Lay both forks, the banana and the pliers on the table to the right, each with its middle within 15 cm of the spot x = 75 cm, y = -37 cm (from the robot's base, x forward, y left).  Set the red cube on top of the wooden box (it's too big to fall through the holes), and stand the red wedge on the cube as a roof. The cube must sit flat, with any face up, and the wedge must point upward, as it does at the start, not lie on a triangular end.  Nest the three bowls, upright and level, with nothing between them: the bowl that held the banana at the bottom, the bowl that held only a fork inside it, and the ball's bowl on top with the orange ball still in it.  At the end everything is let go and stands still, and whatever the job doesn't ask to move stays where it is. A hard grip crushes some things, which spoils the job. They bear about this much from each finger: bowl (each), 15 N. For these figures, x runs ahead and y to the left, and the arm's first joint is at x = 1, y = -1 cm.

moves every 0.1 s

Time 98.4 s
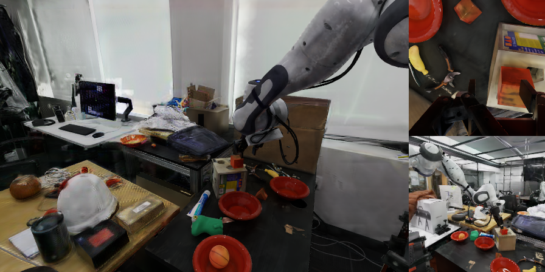C520 R551597453507595530405515474058e584477339

R532518485507490478491
R529518488509489476491
R528522491510489476493
R529524493511489476500
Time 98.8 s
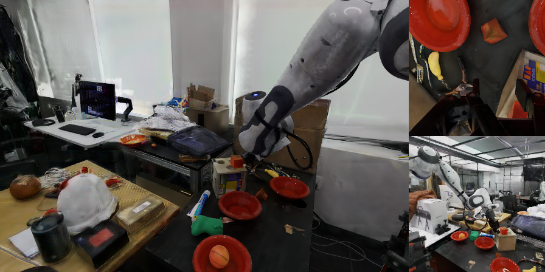C520 R560604446522591536414536464048e579481331

R530527494512489476492
R531528495512489476492
R522518501511493482493
R521518502511493483500
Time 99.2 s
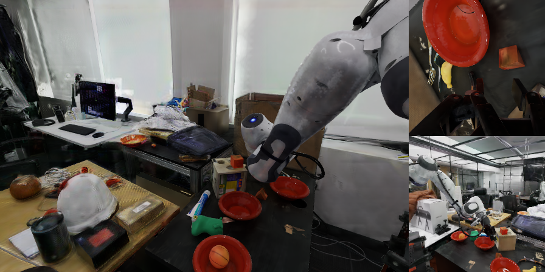C520 R569613440536582544427554458040e574492322

R521519501511492482500
R517514503510493485500
R519517501511492484490
R519518500511491483490
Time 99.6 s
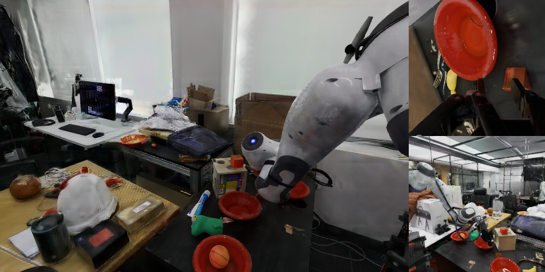C520 R575620437545574550440566456034e571501315

R516515501510492485492
R514514502510492486500
R511511504510493488500e500536482
R509509505509493489500e501530486
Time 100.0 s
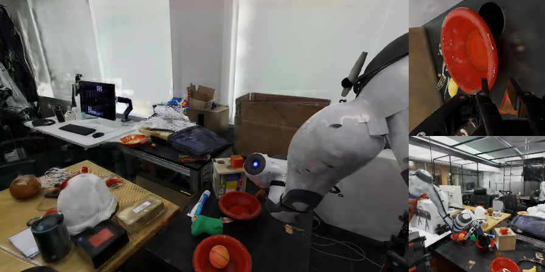C520 R581627433550565557453576455029e570511309

R507507506508494491500
R504505506507495493500
R502504506507496494500
R501503505506496495500
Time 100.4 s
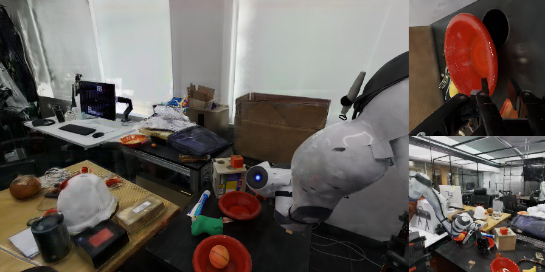C520 R585629432552560561460580455029e571516306

R500503505506497495500e502513497
R500502506506497495500e502511499
R501503505506497496500
R499503505505498497500
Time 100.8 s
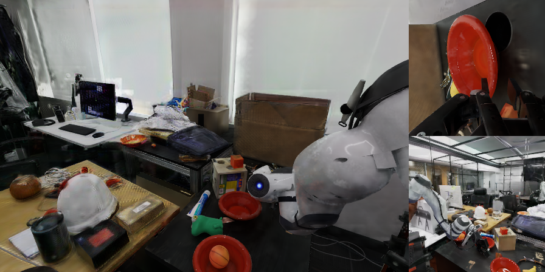C520 R586631432553556563466583456029e571518305

R498502505504499498500
R496500506504499499500e501505502
R495499506504499500500
R495499506504500500500
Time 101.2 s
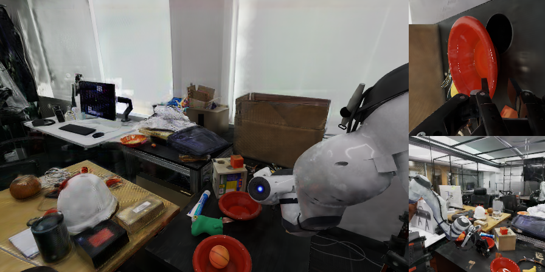C520 R587631432554555564467584456029e571519305

R495499506503500500500
R495499506
R495499506
R496500505
